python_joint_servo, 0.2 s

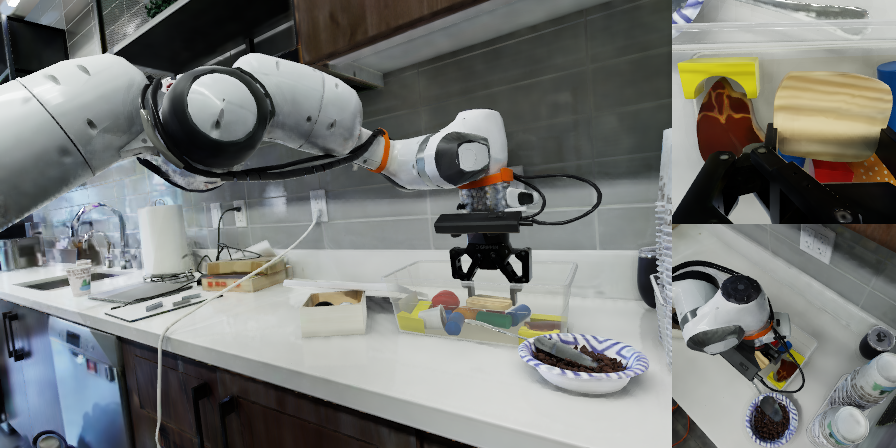R joints -19 59 -9 -49 10 111 -26, 742 -308 64, 5 1 -100, 1 100 1, 73. Camera 0 -520 279, 80 60 -6, 59 -80 -10
arm.servo_j([-0.326, 1.028, -0.159, -0.854, 0.172, 1.930, -0.450])
arm.gripper.move(0.073)

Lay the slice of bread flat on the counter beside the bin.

arm.servo_j([-0.303, 0.846, -0.179, -0.961, 0.151, 1.855, -0.440])
arm.gripper.move(0.033)
